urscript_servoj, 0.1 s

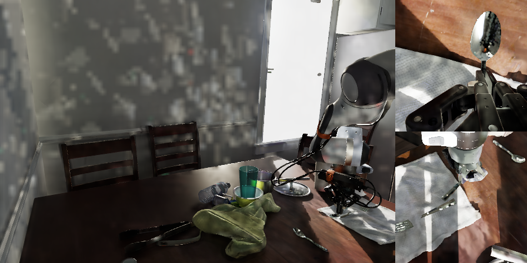R joints -31 38 -29 -113 29 144 24, 526 300 57, 0 -2 -100, 20 98 -2, 8. Camera -574 190 586, 78 59 -22, 60 -80 2
servoj([-0.5465, 0.6646, -0.4982, -1.9754, 0.5052, 2.5099, 0.4112])
rq_move(232)

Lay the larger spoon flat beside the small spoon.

servoj([-0.5401, 0.5567, -0.4629, -2.1061, 0.4670, 2.5662, 0.1822])
rq_move(255)
